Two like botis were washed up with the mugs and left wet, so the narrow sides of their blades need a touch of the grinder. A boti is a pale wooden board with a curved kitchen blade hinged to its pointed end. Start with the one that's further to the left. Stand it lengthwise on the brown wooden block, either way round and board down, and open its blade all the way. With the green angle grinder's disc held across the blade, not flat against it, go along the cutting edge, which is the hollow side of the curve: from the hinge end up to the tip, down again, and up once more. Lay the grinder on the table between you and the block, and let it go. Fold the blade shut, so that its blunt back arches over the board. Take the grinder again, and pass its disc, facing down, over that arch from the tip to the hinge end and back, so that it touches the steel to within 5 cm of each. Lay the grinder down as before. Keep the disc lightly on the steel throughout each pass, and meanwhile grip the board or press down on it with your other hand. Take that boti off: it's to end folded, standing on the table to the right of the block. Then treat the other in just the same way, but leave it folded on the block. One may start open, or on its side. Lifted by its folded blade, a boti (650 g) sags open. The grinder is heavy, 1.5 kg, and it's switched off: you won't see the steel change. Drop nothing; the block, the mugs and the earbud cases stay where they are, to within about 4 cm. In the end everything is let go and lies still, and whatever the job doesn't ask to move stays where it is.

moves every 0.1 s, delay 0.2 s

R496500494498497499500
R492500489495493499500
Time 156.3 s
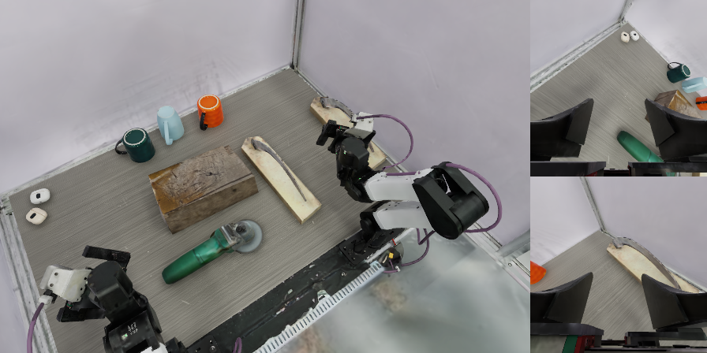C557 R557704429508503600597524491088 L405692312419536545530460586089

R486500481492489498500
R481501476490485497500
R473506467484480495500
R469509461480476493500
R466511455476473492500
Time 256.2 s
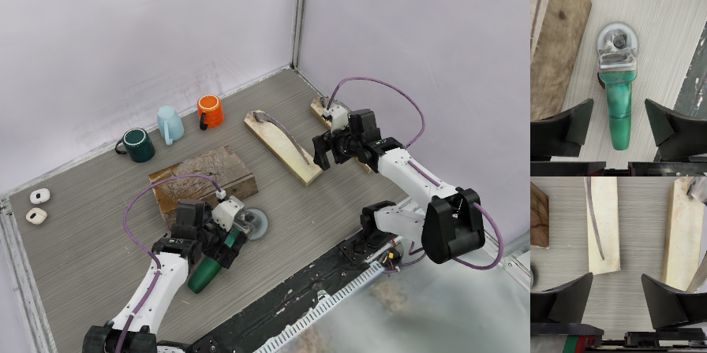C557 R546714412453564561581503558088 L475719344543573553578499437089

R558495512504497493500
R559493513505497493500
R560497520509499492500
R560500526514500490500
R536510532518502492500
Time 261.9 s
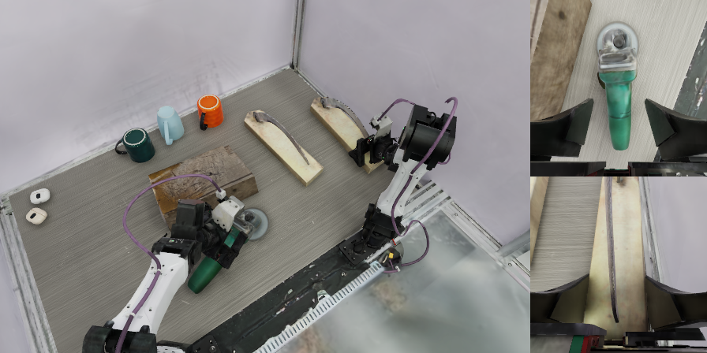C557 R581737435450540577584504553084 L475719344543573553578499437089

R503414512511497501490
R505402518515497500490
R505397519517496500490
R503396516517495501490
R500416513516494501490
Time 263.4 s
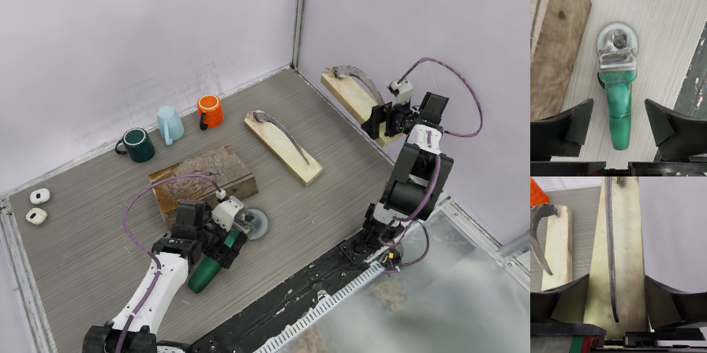C557 R584701435452538579587505550084 L475719344543573553578499437089

R498502501
R501505501
R502506501
R502507500
R502507500
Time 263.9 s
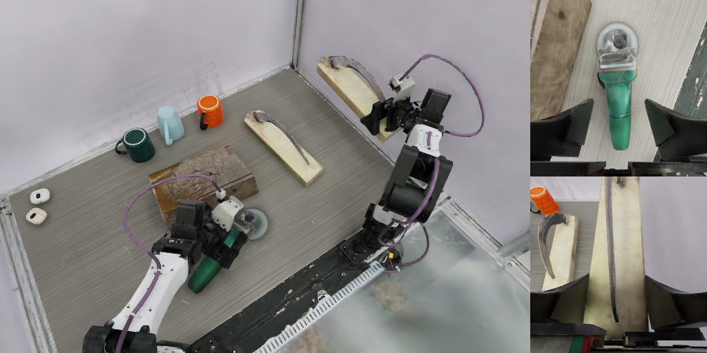C557 R582696436448531579584501554084 L475719344543573553578499437089

R502506500
R502505499
R502504499
R501503499
R501503499
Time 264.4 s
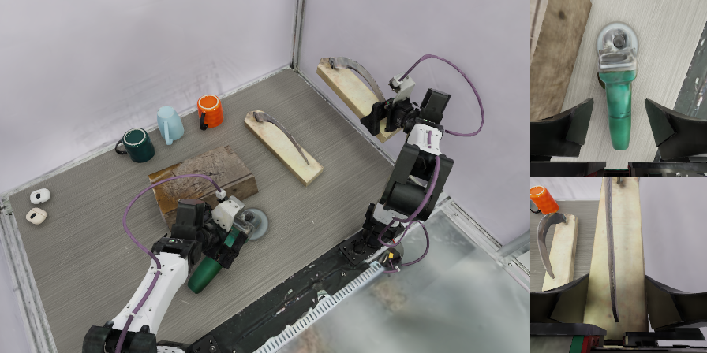C557 R582697436448532579584502554084 L475719344543573553578499437089

R474507484496491500490
R446511469494481501490
R427509462494474500490
R416505459496470500490
R420501463497471499490
R429499468498474498490
R432497474499476498490
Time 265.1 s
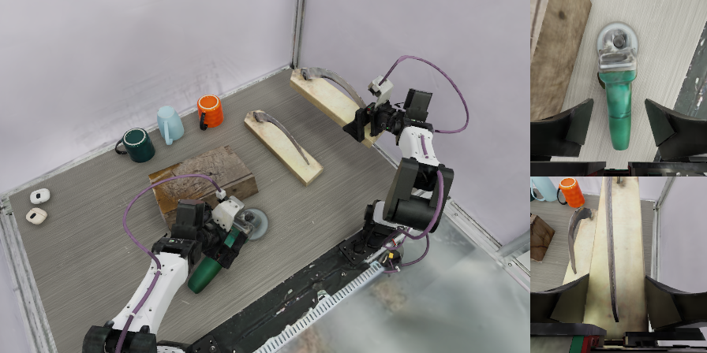C557 R564697429433535566571503571084 L475719344543573553578499437089

R433494480500477498490
R433493484502478498490
R433492487503478498490
R432492488504478499490
R432491487505478499490
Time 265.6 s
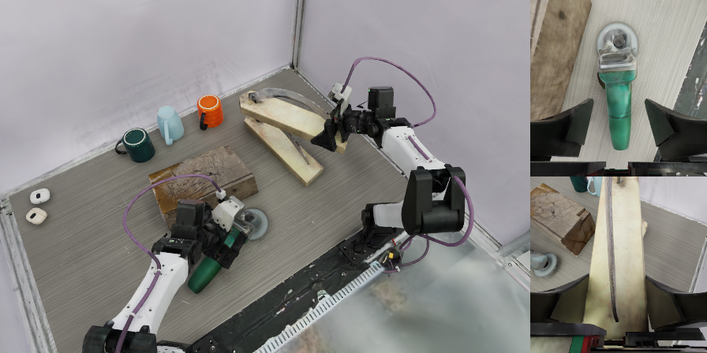C557 R536697418415537537541503591084 L475719344543573553578499437089

R431491485506478500490
R431491483507477501490
R431492481507476502490
R431493479506474502490
R433495476505473502490
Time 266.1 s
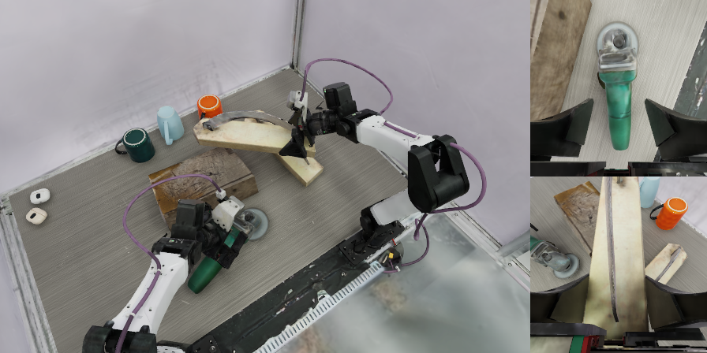C557 R510698409408539507509503600084 L475719344543573553578499437089

R434496471504471503490
R437499466501470502490
R440501460498469502490
R442502458497469501490
R446503456496469501490
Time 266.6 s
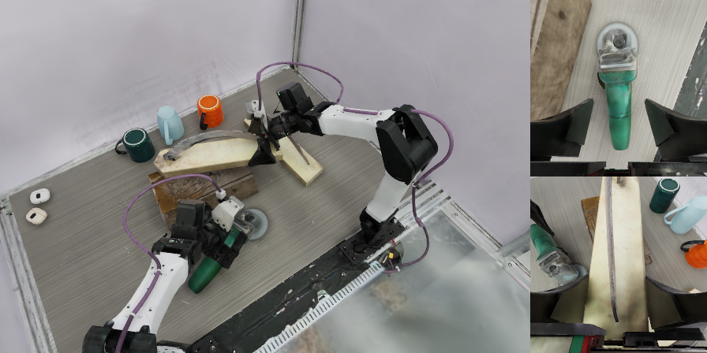C557 R485702401411541479478503598084 L475719344543573553578499437089

R460516466499476501490
R474529476501483502490
R494531481499490500490
R502526484497494499490
R508523484496496497490 L500481501
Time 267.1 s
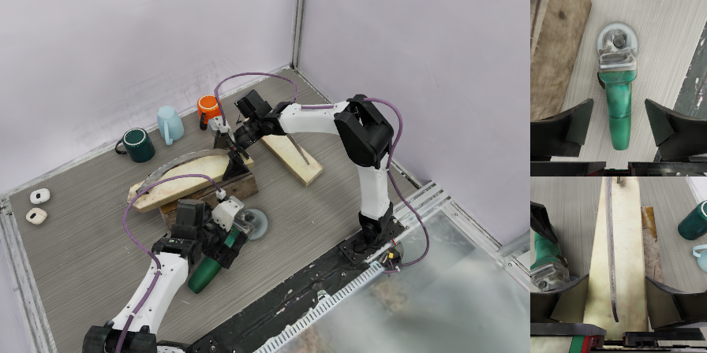C557 R467709393420542458455503589084 L475719344543573553578499437089

R513528484495498493490 L500462501
R518535484493499488490 L494449508507499508500
R523543483492501484490 L489443516514498515500
R525546483491501482490 L482460518517497523500
R527548483491502480490 L477476520518496528500
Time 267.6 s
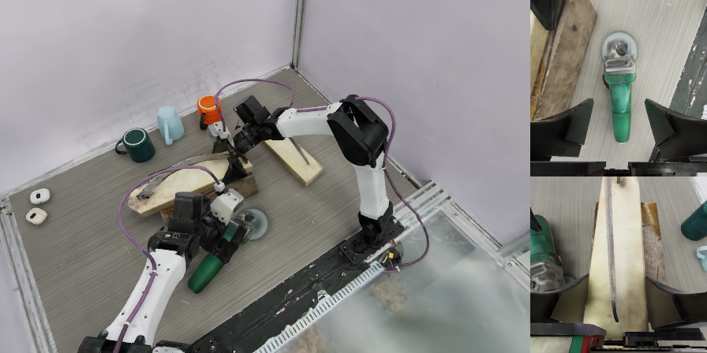C557 R466714393420541457453502588084 L475709346541572556578503438089

R527546483491502480514 L471485524520494531500
R527545482492502480505 L469484529523494532500
R528529483492502480505 L469481533526494532500
R528513484492502479500 L469478535527494532500
R526496487494502483500 L470475536528494532495
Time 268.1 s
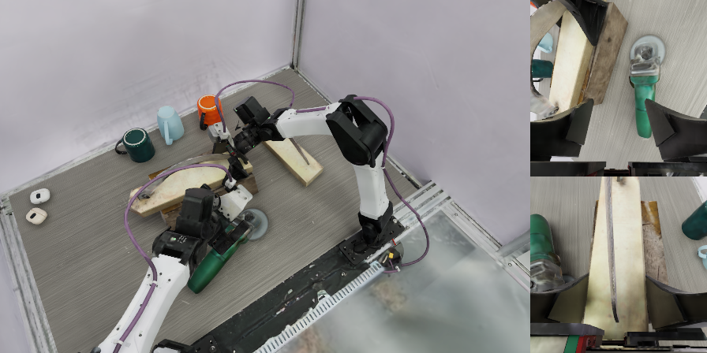C557 R466715393420541457453502588088 L469702351519568571573538443089

R524479491497501488500 L471473536529494532495
R532479497505500497500 L472472536530494532495
R540485500512499504500 L473472536530494533500
R551497502514500505500 L474472536530493533500
R555508502514500505500 L475468535530493532500
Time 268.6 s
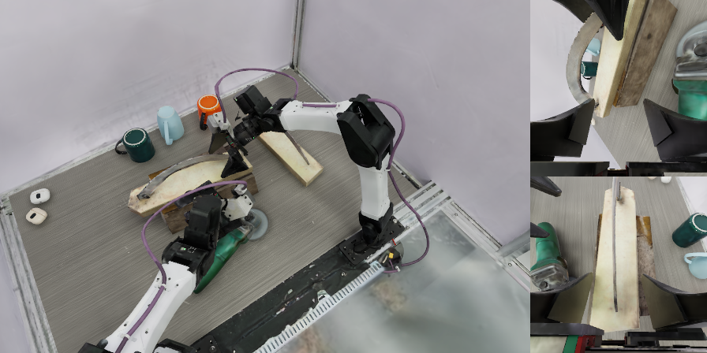C557 R466704393419540457453499588088 L462698359498551586556572459084

R541518497508500499500 L475464534531494531500
R527525493502500494500 L475460532532494531500
R517532489497500490500 L480463523527495522500
R516538488493501487500 L485467513520495514500
R517539487492501485500 L491469505515496506500
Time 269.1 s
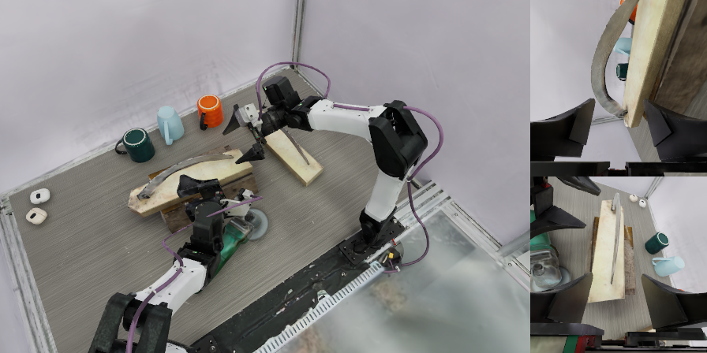C557 R477692398412531465456468584088 L454696372482520596521596484083

R518540487491502485500 L493476502511496503500
R517538488491502485500 L493486501507496501500
R515532490492503486500 L494491501505496501500
R511522493494502489500 L495495501503497500500
R508515495495502491500 L496499501
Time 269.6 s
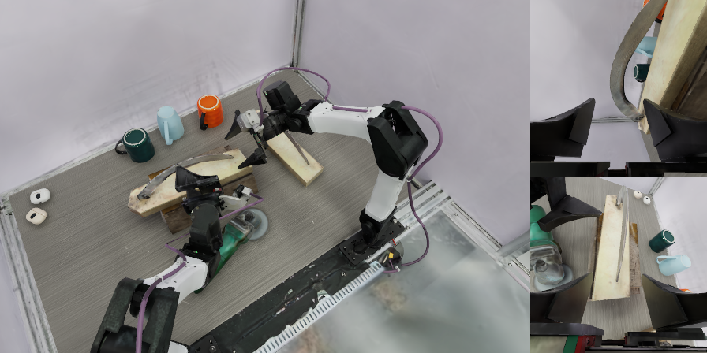C557 R479696397413532464454470584088 L452689374479506598513599497083

R507511496495501494500 L498501501
R505508497496501496500
R502505498497500498500
R500503498
hold
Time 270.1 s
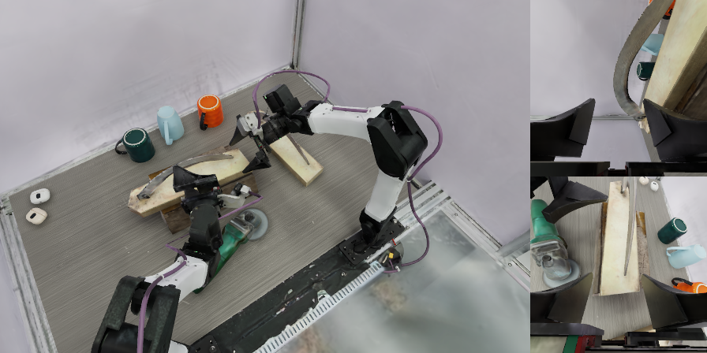C557 R482701396415539464454478586088 L451688374477503597513599500083

hold
hold
hold
hold
R499498500
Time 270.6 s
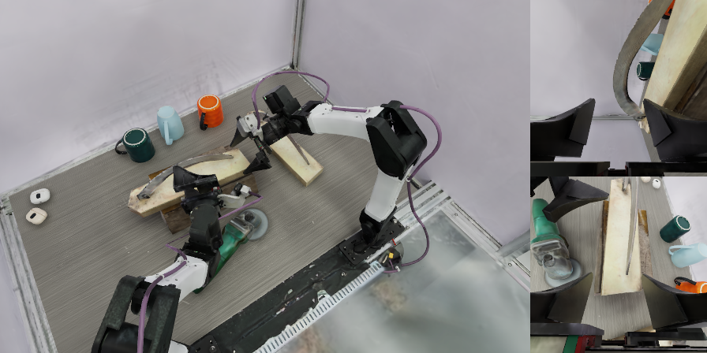C557 R482702395415539464454479586088 L451688374477503597513599500083

R499498500
R493499503506503505500
R486500506513506510500
R490514501509504506500
R494520497505502502500
R492505508504500502500
R490499517503499502500
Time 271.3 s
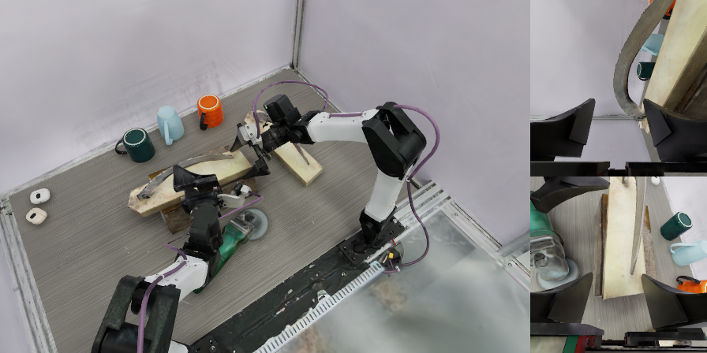C557 R481708394414539467456476587088 L451688374477503597513599500083

R490498520500499501500
R490495521498498500500
R496499514490499496500
R501502508482500492500
R501502506481501491500
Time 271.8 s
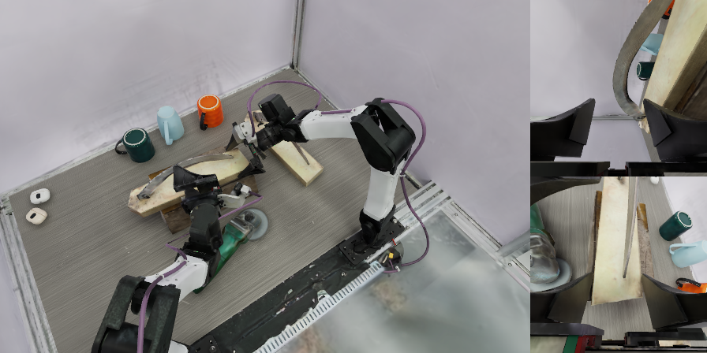C557 R478710398414538466455476586088 L451688374477503597512599500083

R501501506482501492500
R502498504486501494500
R502495503490501496500
R503495499495501499500
R504496496
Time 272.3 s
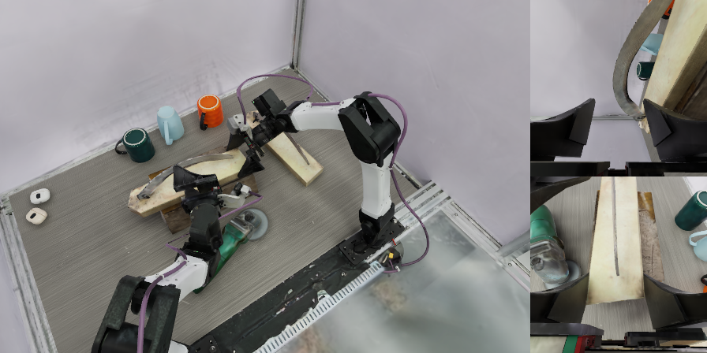C557 R478713399418539458454501589088 L451688374477503597512599500083

R503495497499500502474
R502495497500500502474
R502493497500499502479
R502493497500499502479
R502493497500499502479
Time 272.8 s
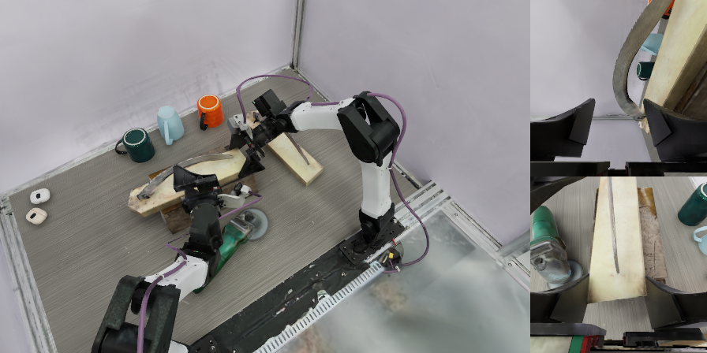C557 R478714399418539458455504589085 L451688374477503597512599500083

R502497498501499501490
R501501499502499501490
hold
hold
hold
hold
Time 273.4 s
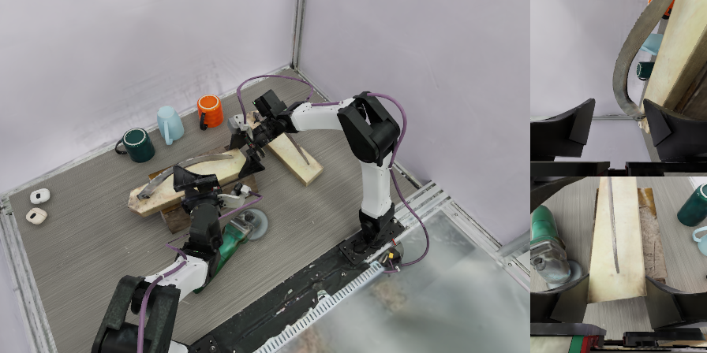C557 R478714399418539458455503589085 L451688374477503597513599500083

R501502500 L495500516
R500504500 L491501532
R500503500 L488502544
R500503500 L489505546
R500503500 L492497531500503499500
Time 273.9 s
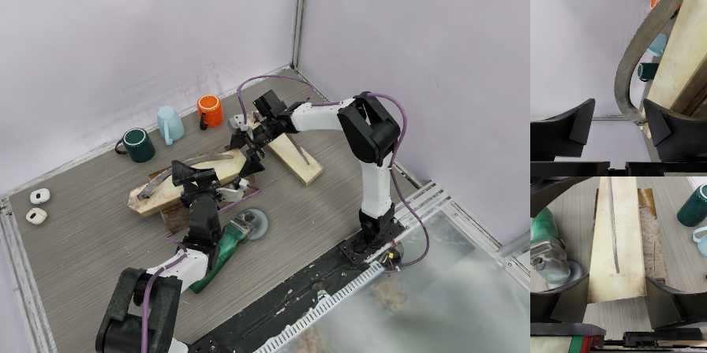C557 R478714399418539458455503589085 L449688380475503597513599500083

R500503500 L493489518501503496500
R500503500 L486474501502501490500
R501503500 L479461492504499483500
R500503500 L468452482507497478500
R501503500 L462448477510496474500
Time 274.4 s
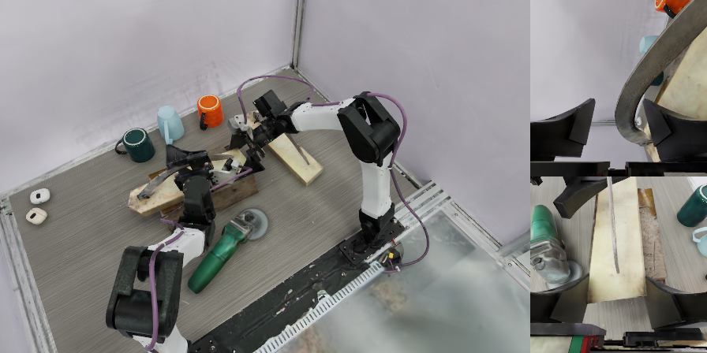C557 R478714399418539458455502589085 L444687390474505596517598500083

R501503500 L455455473511495472500
R501503500 L445453470514491471500
R501503501 L436455466516488471500
R501503501 L429459463516486472500
R501503501 L426471461516485474500
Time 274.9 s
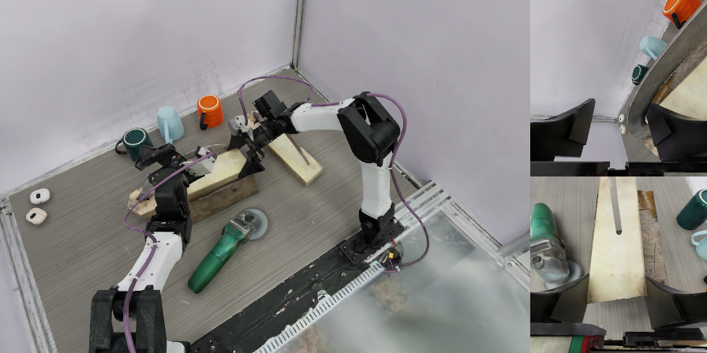C557 R478714399418538457454500589085 L434679384476511596547588502083

R501503501 L426481460514484474500
R501503502 L429495461514485475500
R501502502 L434505462514486475500
R501502502 L438516463515486475500
R501502502 L442524465515487475500
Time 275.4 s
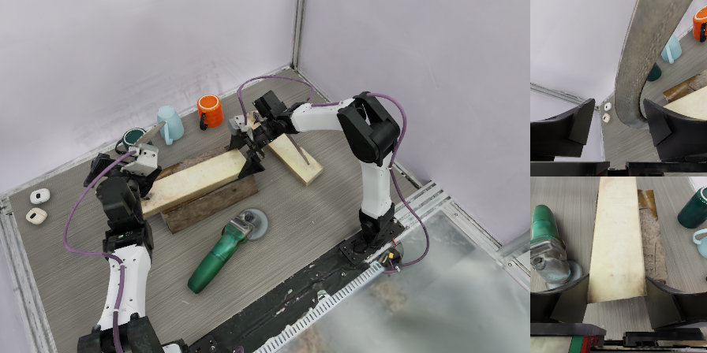C557 R478714398418538457454502589085 L409673372466508594577559523083

R501502502 L448531469516488475500
R501502502 L453538473516488475500
R501502502 L458545477516488475500
R500502502 L463549479516489476500
R500502502 L471549483516490478500
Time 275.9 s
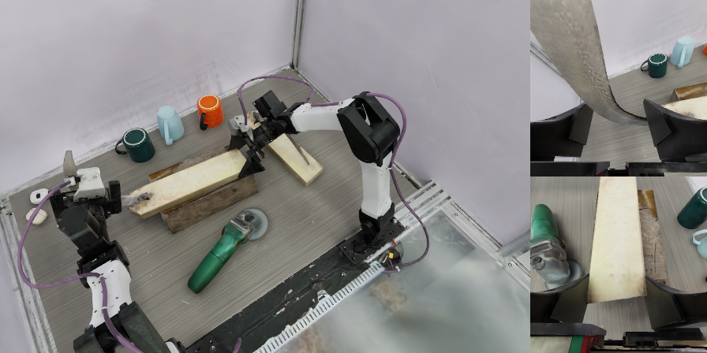C557 R478714399418538457454502589085 L390684361456507590588524541083

R500502502 L478548484515491479500
R500502501 L485538485507492485500
R500502501 L488534485500492489500
R500502502 L495520487493492493500
R500502501 L502507490491493494500
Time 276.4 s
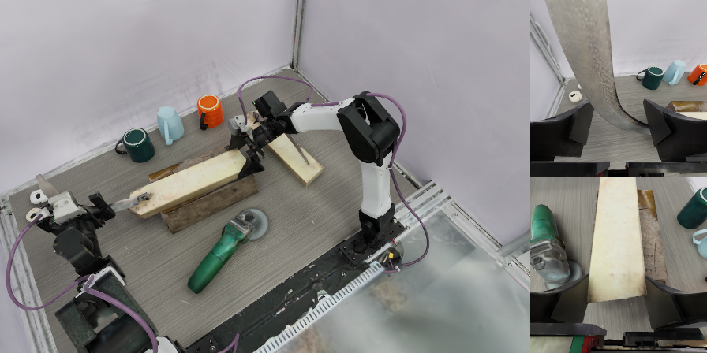C557 R478714399418538457454502589084 L384692360454496589589492545083

R500502501 L511504476491493495500
R501501501 L520501463492495497500
L531502451493498499500
L539507447492501500500
L548513461487510501500
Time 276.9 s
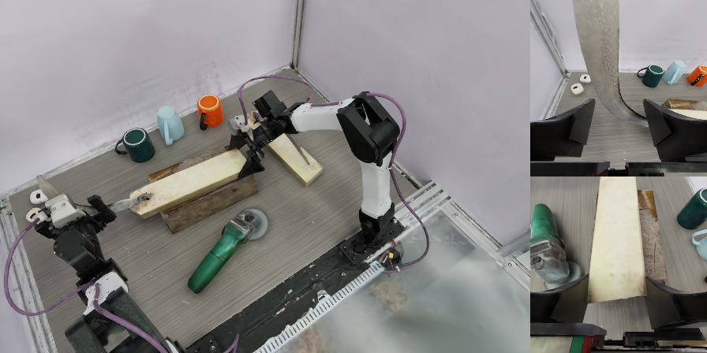C557 R478714399418538457454501589084 L386690356450501587586489549083

L558517478482519502500
L565524493477526502500
L570532499473530501500
L573530501472532502500
L571523500473532503500
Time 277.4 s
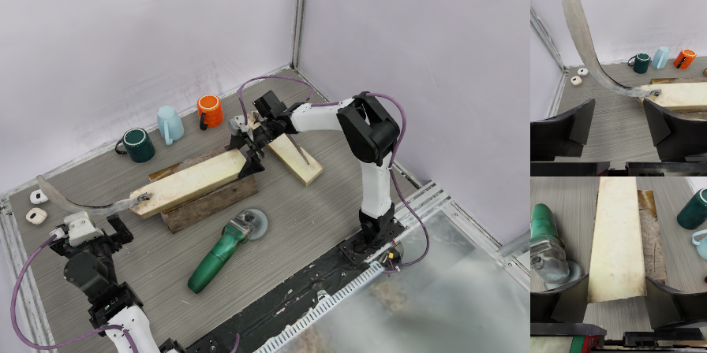C557 R478714399418538457454501589084 L404687342461508592592497540083

L571520498474532504500
L570521496475531504500
L570522494475531504500
L568521492475531505500
L566520492475530505500
